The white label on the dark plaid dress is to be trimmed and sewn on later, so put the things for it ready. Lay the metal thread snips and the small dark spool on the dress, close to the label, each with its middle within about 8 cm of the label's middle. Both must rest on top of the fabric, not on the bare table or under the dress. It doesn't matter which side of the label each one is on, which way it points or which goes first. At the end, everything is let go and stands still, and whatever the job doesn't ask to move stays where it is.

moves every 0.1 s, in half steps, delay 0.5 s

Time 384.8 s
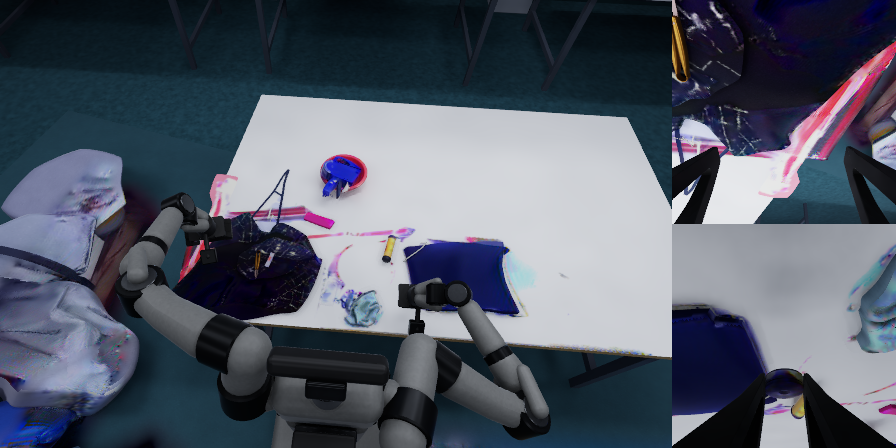C557 R551781367497595532400497501026e600726283 L404764406496598519402500478089e407677325

R372490552504494498490
R372492550504494498490e418504588
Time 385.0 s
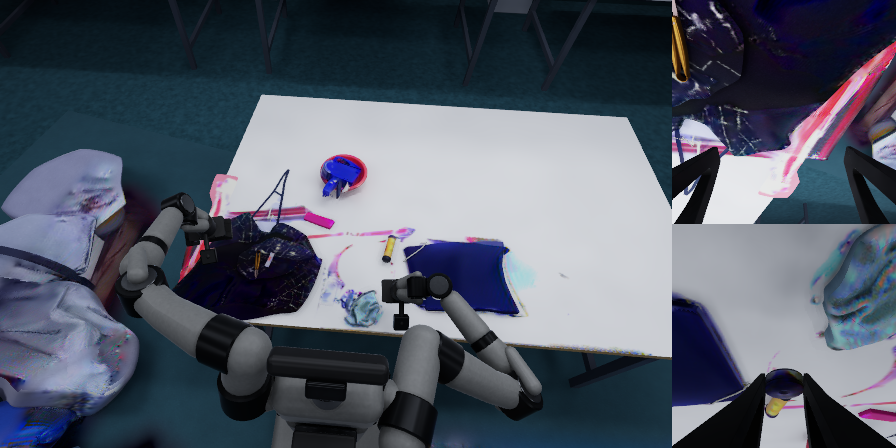C557 R539780372498594533400498498026e595729292 L404764406496598519402500478089e407677325

R370490550504496500490e418490586
R374488552504496500490
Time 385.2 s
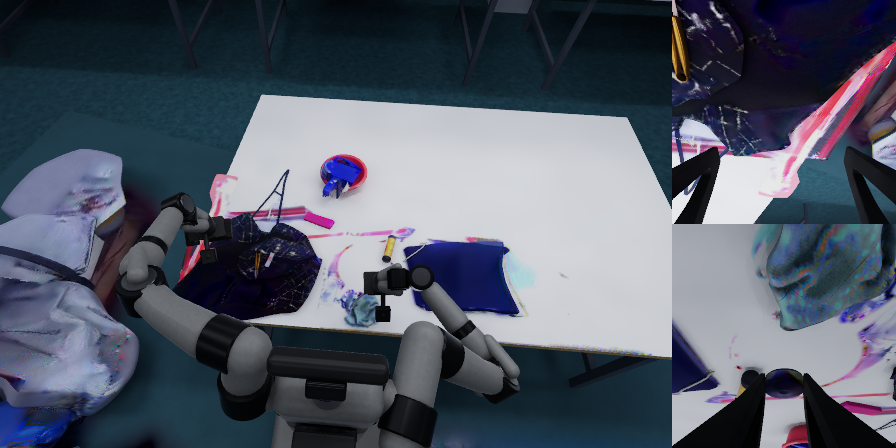C557 R526779378497594534400498495026e588735301 L404764406496598519402500478089e407677325

R370492550502496500490
R366500544
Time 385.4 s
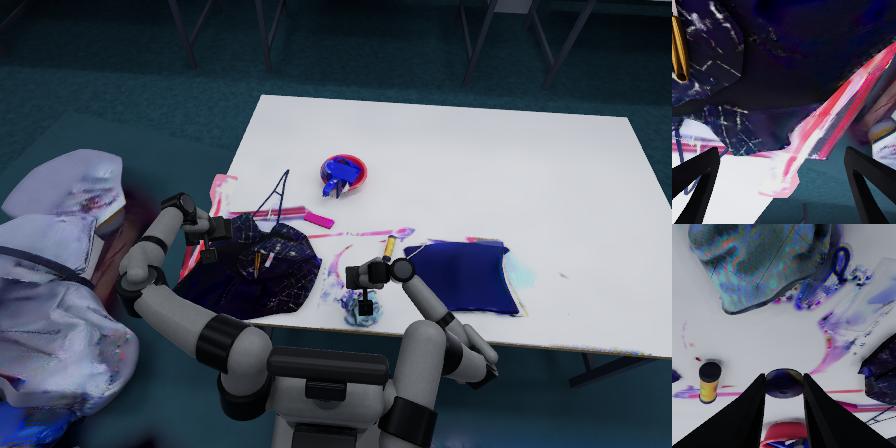C557 R513779382496594534400499492026e579739309 L404764406496598519402500478089e407677325

R366506542502498498490e390472560
R374516538e394466550
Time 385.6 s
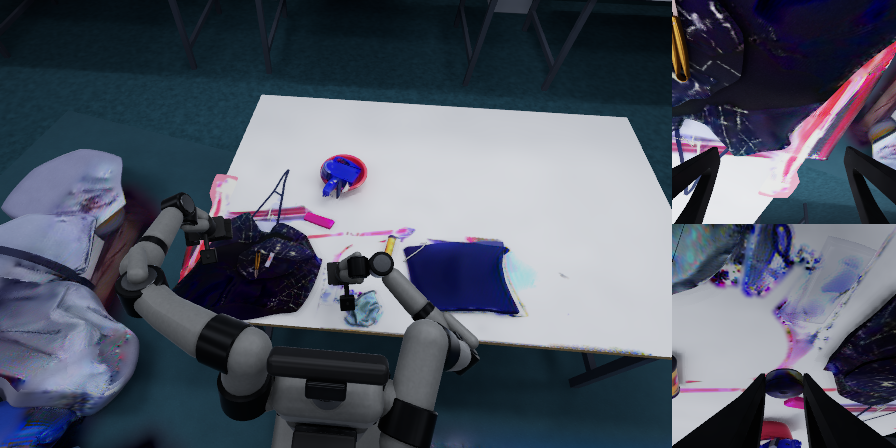C557 R499780385496594534401499489026e570739318 L404764406496598519402500478089e407677325

R384520538
R416528530
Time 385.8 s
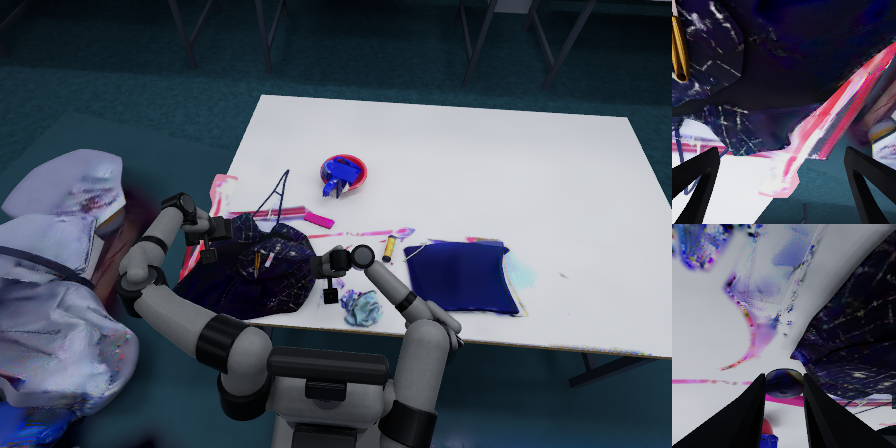C557 R487779390494594534401499487026e560739325 L404764406496598519402500478089e407677325

R436532518
R464530512
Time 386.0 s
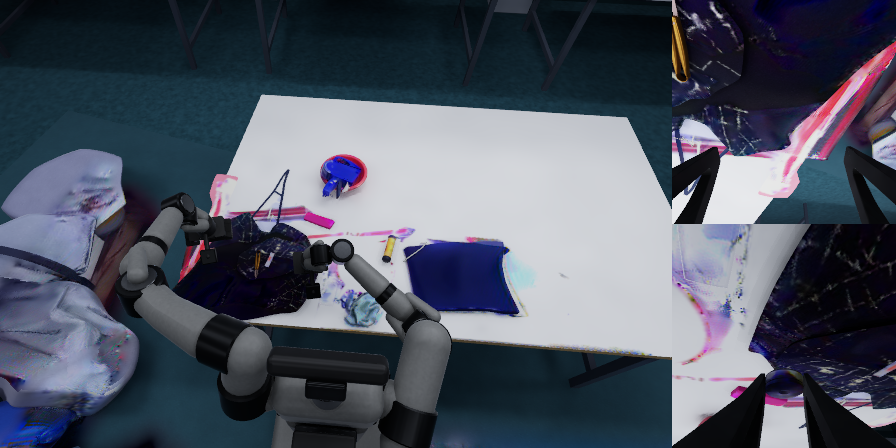C557 R473781394495594534401500487026e549737330 L404764406496598519402500478089e407677325

R482528508
R492518504
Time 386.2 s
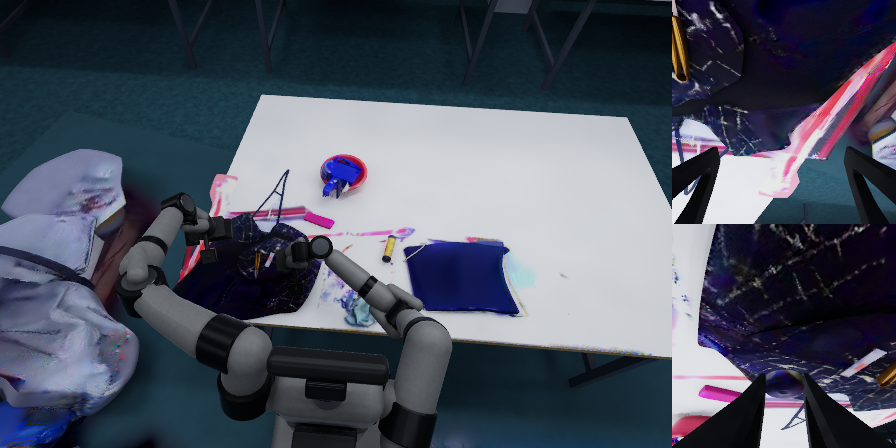C557 R465783397495594534401500486026e541734334 L404764406496598519402500478089e407677325

R496516502
R500512502
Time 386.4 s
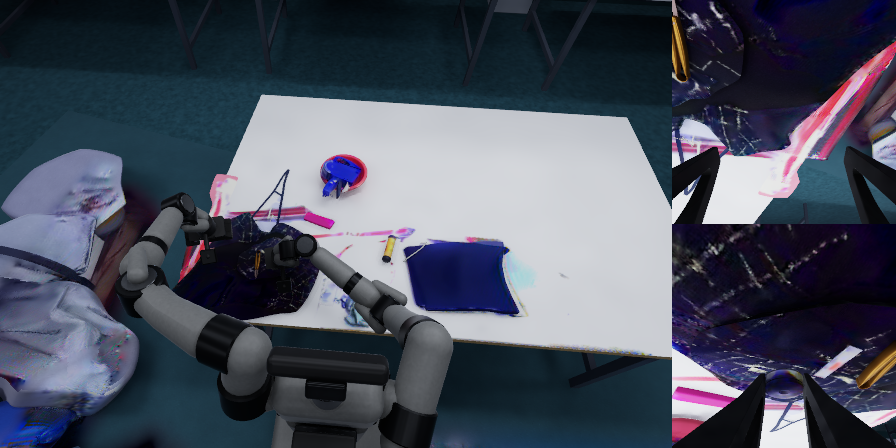C557 R455787400494594535401499486026e532732336 L404764406496598519402500478089e407677325

R502508502
R504504502
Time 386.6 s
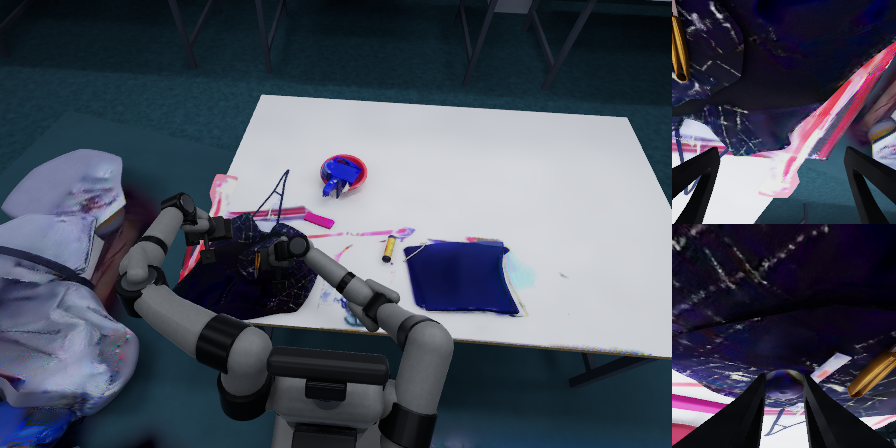C557 R453789400495594535401500486026e529731336 L404764406496598519402500478089e407677325

R504504502
R504506500
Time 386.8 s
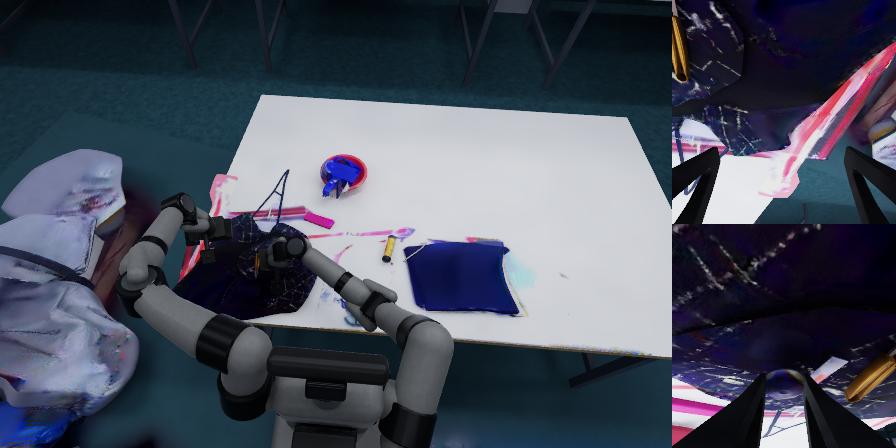C557 R452790401494593535401500486026e528730336 L404764406496598519402500478089e407677325

R504506500
R504504500
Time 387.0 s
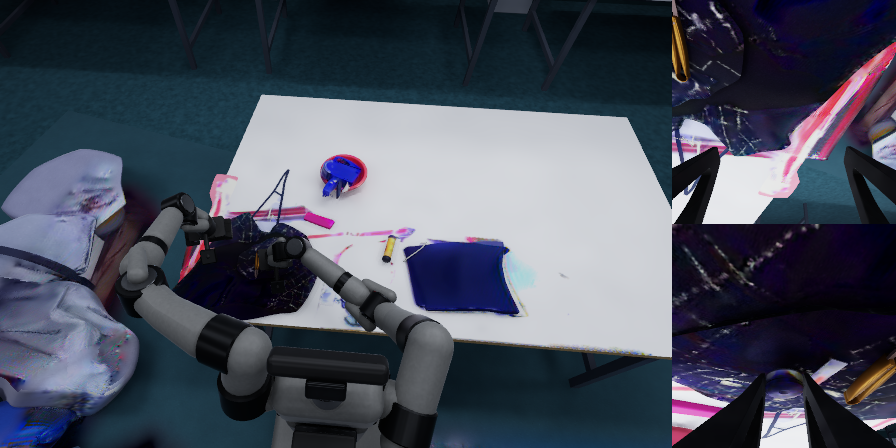C557 R452791401495594535401500486026e527730336 L404764406496598519402500478089e407677325

R504504500
R502504500
hold
R502504498
